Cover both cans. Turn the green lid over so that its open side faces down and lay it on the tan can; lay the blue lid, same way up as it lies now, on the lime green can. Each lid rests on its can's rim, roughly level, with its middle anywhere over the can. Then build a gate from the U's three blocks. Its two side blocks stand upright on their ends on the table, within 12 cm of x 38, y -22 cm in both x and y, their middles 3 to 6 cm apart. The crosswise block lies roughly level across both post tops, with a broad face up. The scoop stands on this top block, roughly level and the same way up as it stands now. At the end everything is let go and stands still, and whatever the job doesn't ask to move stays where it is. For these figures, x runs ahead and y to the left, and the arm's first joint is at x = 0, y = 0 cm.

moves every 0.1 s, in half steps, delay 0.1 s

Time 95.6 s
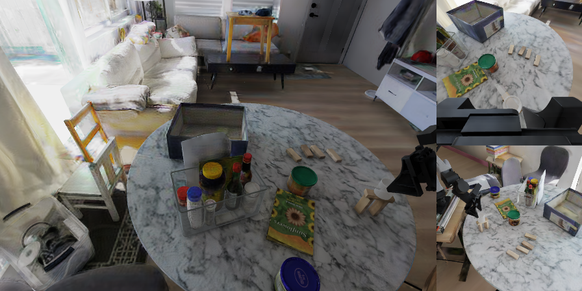C538 R627606348458568560584503554060

R526436467510496501500
R521448476510496501500
R511462486507496501500
R504470493507494501500
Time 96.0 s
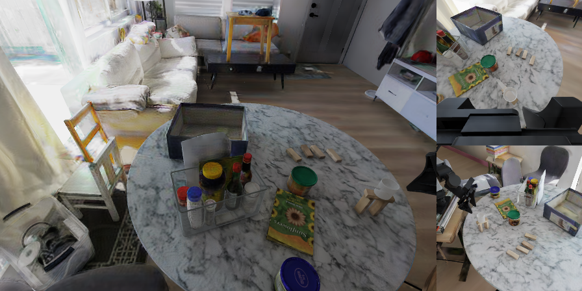C538 R631599344459567562585502553060

R499474499508494500500
R500476500508494500500
R500476500508496500500
R499476501508496500500
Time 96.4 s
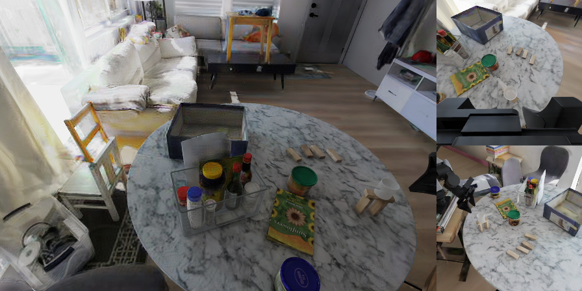C538 R632599343459568561584503554060

R500476503508496500500
R500480503507498501500
R501490501
hold
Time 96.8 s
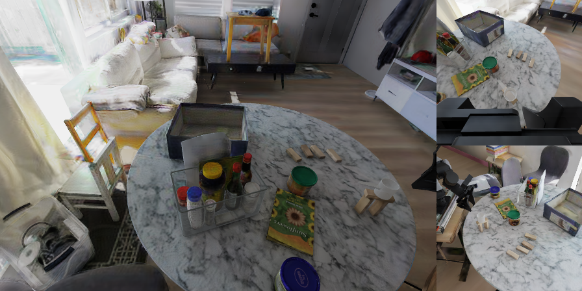C538 R632595343458565563583501555060

R500504500
R500504500
R500504500
R500504500
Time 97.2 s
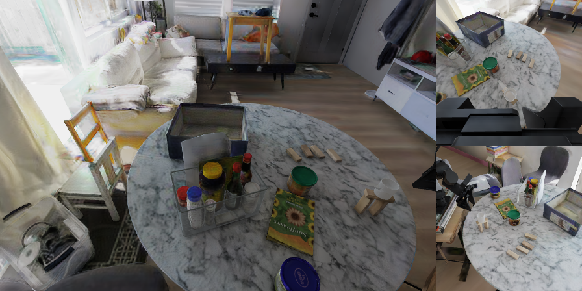C538 R632595343458565563583501555060

R500504500
R500504500
R500504500
R500504500
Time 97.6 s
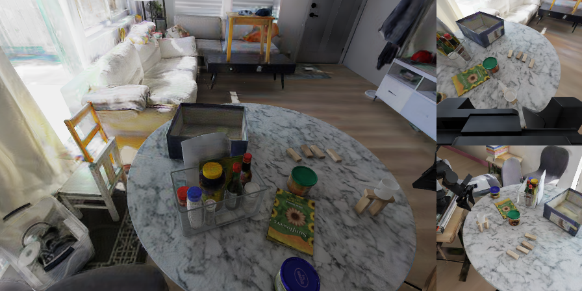C538 R632595343458565563583501555060

R500504500
R500504500
R500504500
R500504500
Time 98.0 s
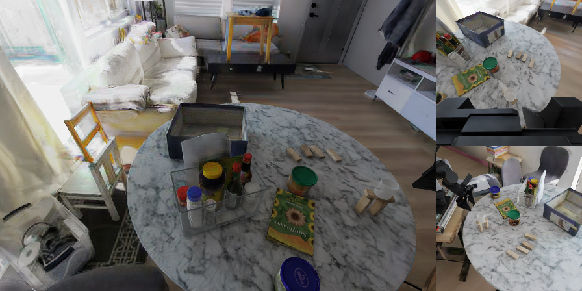C538 R632595343458565563583501555060

R500504500
R500504500
hold
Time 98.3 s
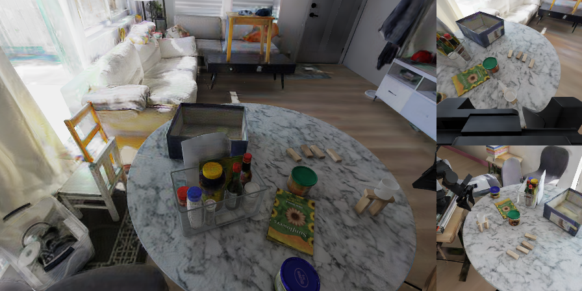C538 R632595343458565563583501555060

hold
R500504500
R500504500
R500504500
done
